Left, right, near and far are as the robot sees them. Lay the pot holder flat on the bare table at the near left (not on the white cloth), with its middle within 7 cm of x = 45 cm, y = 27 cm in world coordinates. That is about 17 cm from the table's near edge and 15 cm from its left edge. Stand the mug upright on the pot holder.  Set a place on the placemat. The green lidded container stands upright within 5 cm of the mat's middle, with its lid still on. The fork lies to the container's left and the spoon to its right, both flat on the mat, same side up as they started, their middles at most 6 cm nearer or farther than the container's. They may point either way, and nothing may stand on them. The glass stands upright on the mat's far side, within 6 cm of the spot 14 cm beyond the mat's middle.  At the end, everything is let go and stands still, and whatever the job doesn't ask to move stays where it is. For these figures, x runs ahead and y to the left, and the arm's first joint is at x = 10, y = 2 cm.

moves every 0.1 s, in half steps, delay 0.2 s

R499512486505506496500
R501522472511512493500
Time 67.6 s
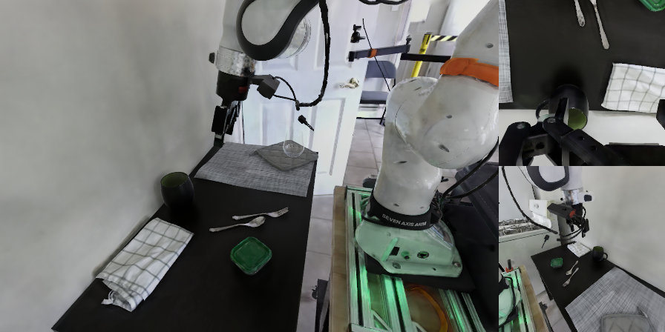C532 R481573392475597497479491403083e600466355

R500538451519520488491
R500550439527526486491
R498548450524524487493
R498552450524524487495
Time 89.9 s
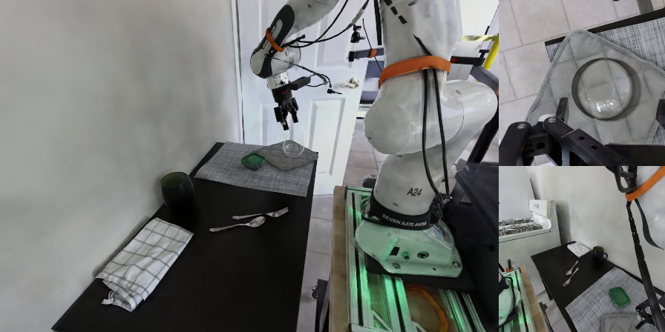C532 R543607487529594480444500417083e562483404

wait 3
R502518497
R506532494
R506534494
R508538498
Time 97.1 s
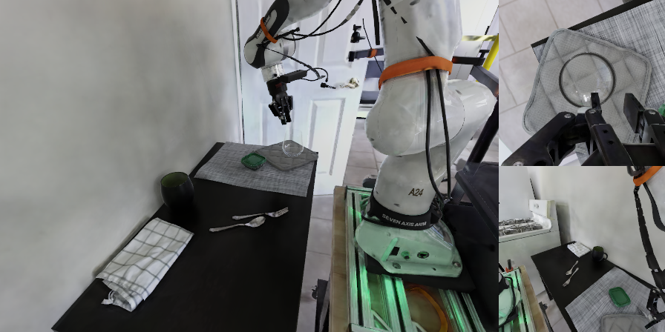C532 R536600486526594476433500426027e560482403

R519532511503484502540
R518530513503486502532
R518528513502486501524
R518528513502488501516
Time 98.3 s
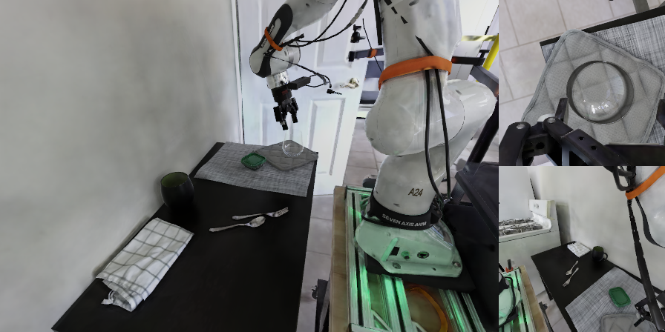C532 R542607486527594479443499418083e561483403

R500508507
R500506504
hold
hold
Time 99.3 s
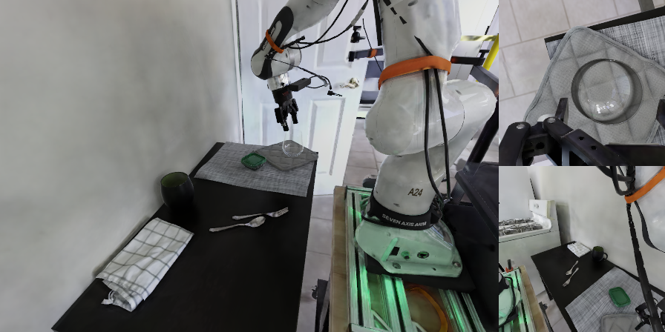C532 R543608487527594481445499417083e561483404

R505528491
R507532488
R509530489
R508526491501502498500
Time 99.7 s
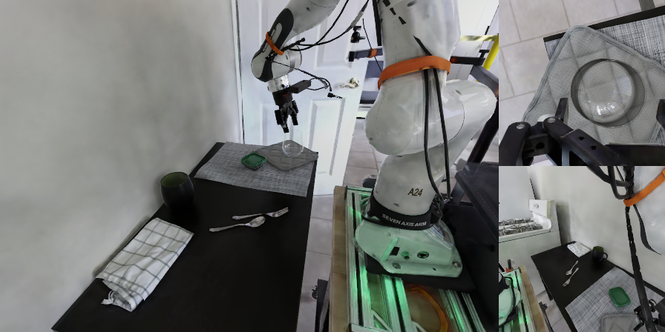C532 R543611487527594481445499417083e561484405

R508522491
R507520493
R506514494
R506512494
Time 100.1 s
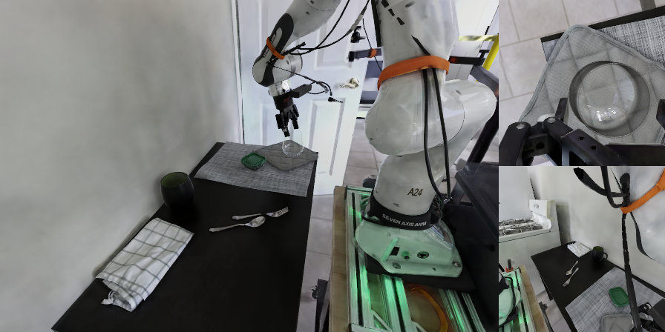C532 R544615486527594481445499416083e560485406

R508512495
R508510495
R508510495
R508508495
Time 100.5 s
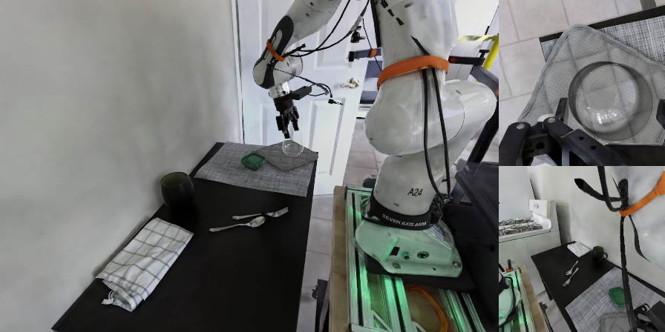C532 R544616486527594481445499416083e560485406

R506508494
R505506496
R505504496
R505502496
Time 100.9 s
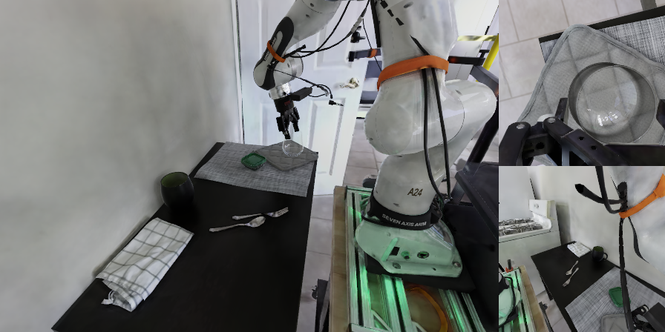C532 R544617485527594481445499416083e560485406

R505502496
R505502496
R504500498
R503500499501502498460
R501498498501502498460
R500498500501500498460
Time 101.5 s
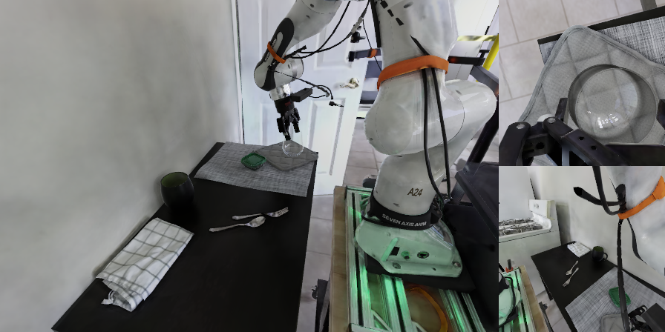C532 R545618485527594481445499417083e560485406

R500498500500500500460
R500498500500500500460
R500498500500500500460
hold
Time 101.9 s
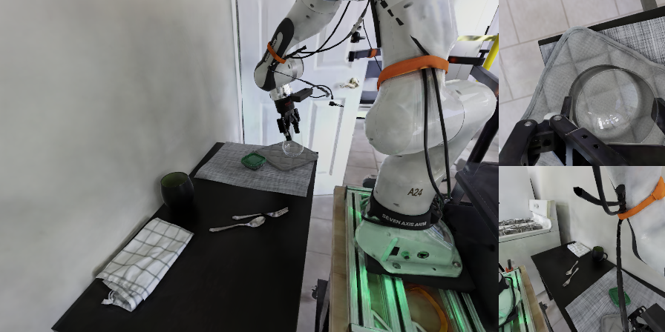C532 R545618485528594481444500417076e560485406

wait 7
R496472500
R493448500500502500490
R463416510500518500490
R436390517498534499490
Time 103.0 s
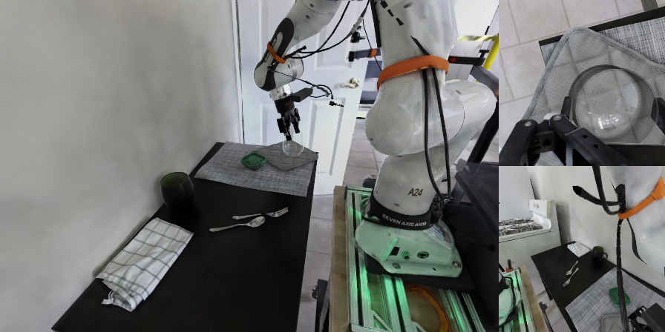C532 R545618485528594481444500417076e560485406

R414394522497540501490
R405412524495540501490
R407434525495538501490
R431462521493528500490
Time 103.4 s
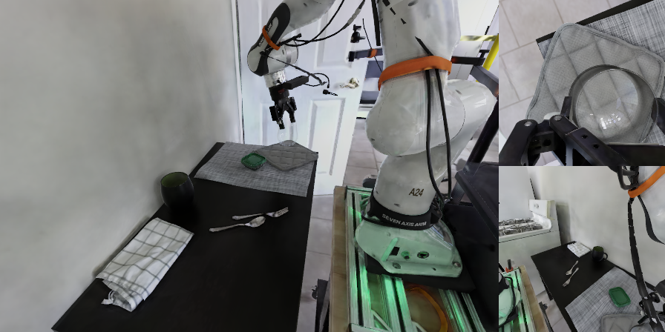C532 R537604487525595479433501426076e559483404

R430476523494528499490
R421482522494530499490
R408478524493534500490
R425482520493526500490
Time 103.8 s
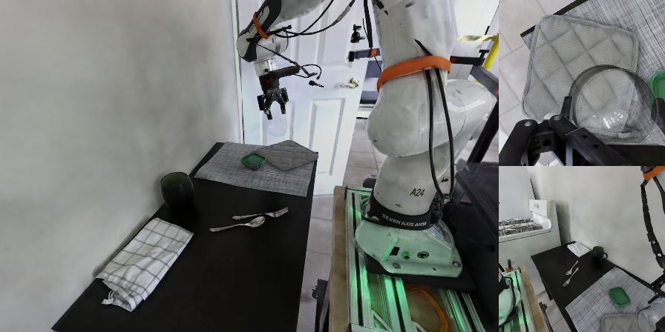C532 R526596490521595476423501437076e557485404

R420486516493526500490
R413488512493528500490
R400490509495534501490
R420492508495526501490
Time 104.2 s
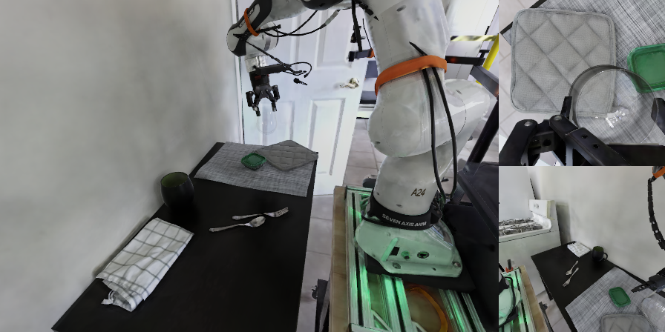C532 R515593491518595473415501448076e553489407

R419502502495526501490
R416510495493528500490
R405516491493534500490
R423514492493526500490
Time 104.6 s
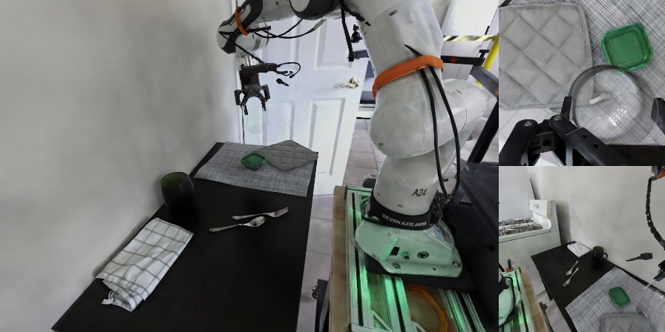C532 R504592491513595472408501460076e549494409

R424524486493526500490
R424532482493528500490
R417540475493532503490
R433534483493526503490
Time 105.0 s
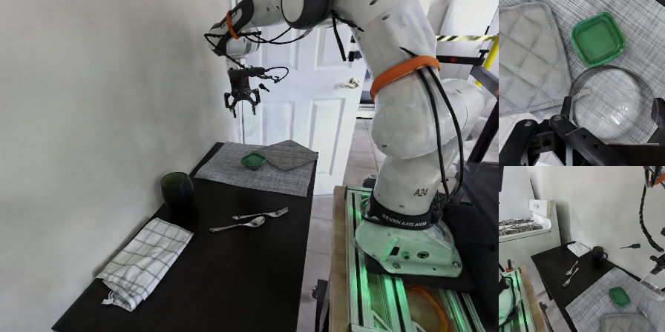C532 R493595489510595470404501473076e545498411

R432542484496526502490
R432550484496530502490
R429558485498532503490
R446546488497524505490
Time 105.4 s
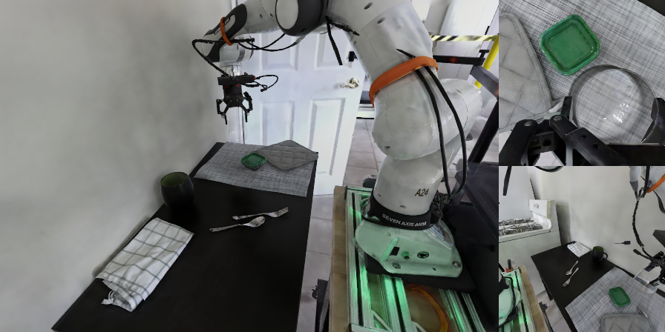C532 R484601485506594467401502486076e542501411

R459546491497520505490
R469544493495520504490
R474544493495520504490
R479532492496514502490
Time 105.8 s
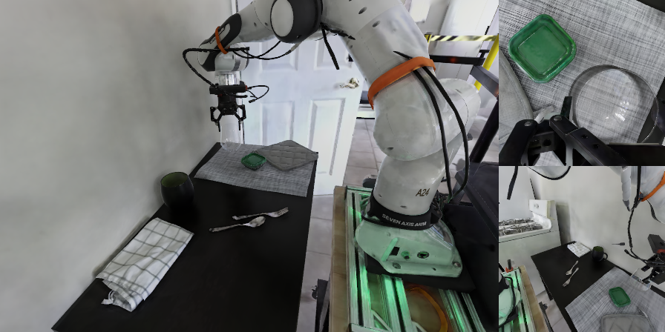C532 R477608483502595467400501498076e539504411

R483530494496512502490
R485526493496510502490
R487526494497508505490
R490522494497506505490
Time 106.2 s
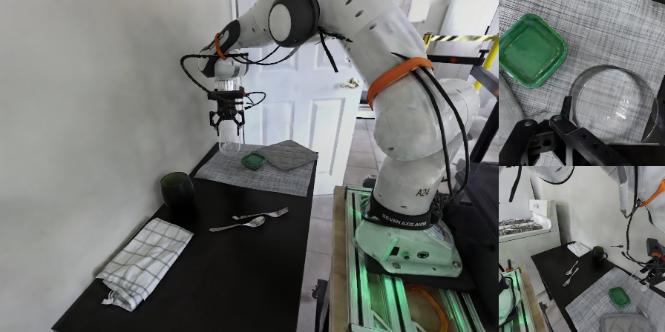C532 R475613483500594467400502504076e538506412

R490520494495504504490
R490520494495504504490
R490516494495504504490
R490516496495504504490
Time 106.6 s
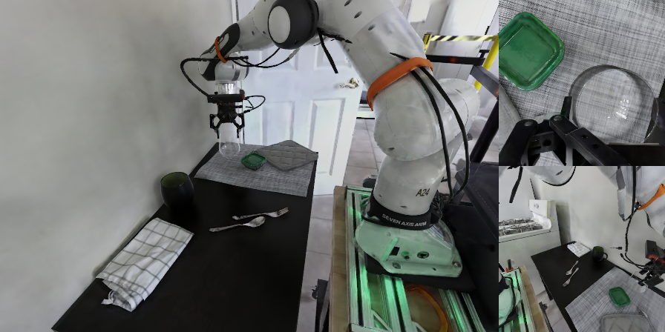C532 R475616483499595467400501506076e538507412

R490516496
R490514496
R490514496
R489510498
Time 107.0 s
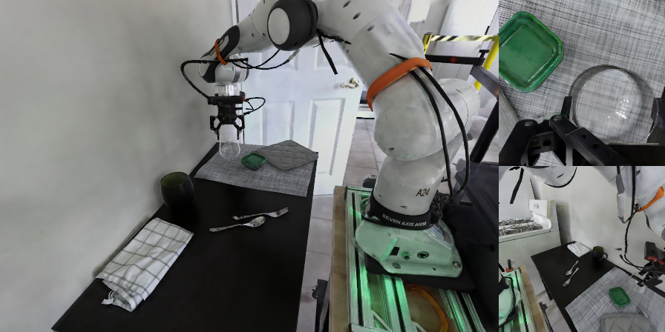C532 R475618483499594467400501506076e537507413

R489508498
R489506498
R489504498
R489504498
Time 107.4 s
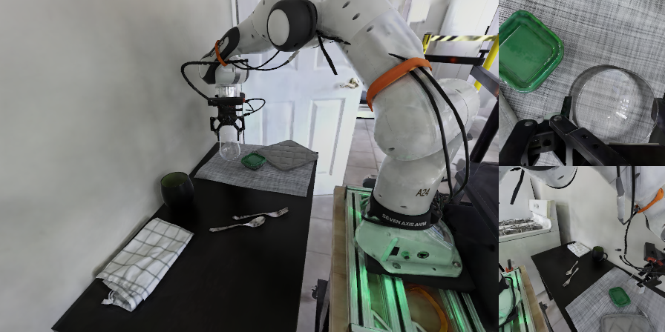C532 R475618483499594467400501506076e537508413

R491504499
R493504500
R496502502
R495500504
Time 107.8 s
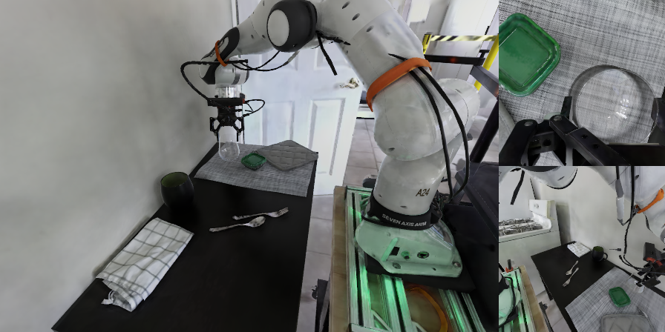C532 R474619482498594466400501507076e537508413

R498498503
hold
hold
hold
